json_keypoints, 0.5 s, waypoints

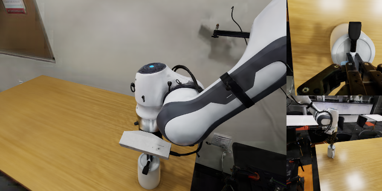R 546 59 139, -1 0 -100, 100 0 -1, 9. Camera 445 384 618, 30 -79 -54, -94 -35 -1
{"arm": {"points": [546.3, 58.7, 258.7, 531.0, 59.0, 138.8, 560.2, 59.0, 138.6]}}

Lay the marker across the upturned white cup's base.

{"arm": {"points": [550.9, 61.3, 255.9, 540.6, 61.2, 135.9, 560.6, 60.9, 135.8]}}
